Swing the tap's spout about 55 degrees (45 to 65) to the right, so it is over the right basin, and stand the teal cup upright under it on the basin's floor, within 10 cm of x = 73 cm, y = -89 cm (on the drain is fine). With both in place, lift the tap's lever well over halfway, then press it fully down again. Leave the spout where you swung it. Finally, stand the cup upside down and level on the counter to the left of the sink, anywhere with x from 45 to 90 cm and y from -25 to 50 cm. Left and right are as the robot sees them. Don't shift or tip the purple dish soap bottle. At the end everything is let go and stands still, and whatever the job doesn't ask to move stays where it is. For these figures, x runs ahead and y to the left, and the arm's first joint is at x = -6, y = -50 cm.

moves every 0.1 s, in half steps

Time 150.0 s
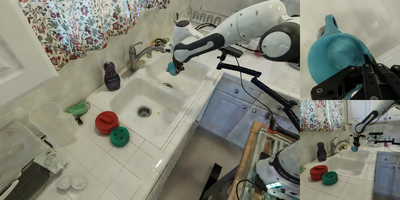C549 R547678463507599514536510407004e607565366

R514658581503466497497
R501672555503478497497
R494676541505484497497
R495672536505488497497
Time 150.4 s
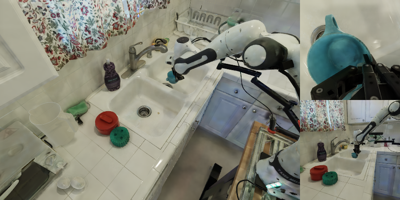C549 R549704468505599514545510412004e606582375

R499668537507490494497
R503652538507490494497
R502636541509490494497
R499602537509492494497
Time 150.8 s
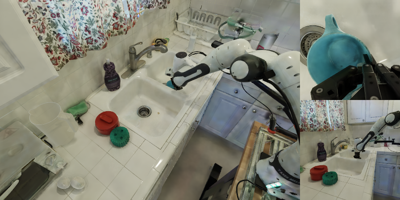C549 R550728469504599513547510412004e604600379

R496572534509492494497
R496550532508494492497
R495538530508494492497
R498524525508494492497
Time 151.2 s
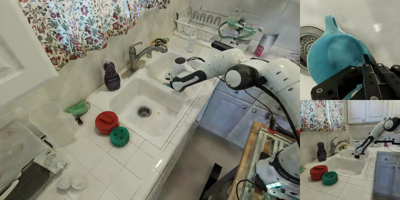C549 R549737471503599514547511413004e603610379

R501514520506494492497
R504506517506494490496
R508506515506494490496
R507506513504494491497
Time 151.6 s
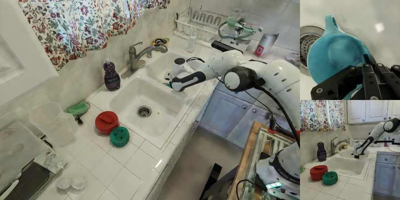C549 R548738472503599515547512413004e603612379

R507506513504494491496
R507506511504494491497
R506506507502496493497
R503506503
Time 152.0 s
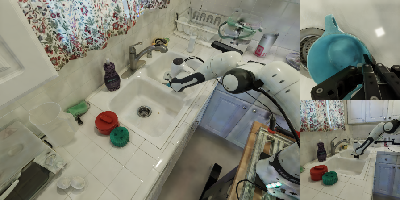C549 R549738474506598517550511414004e602613378

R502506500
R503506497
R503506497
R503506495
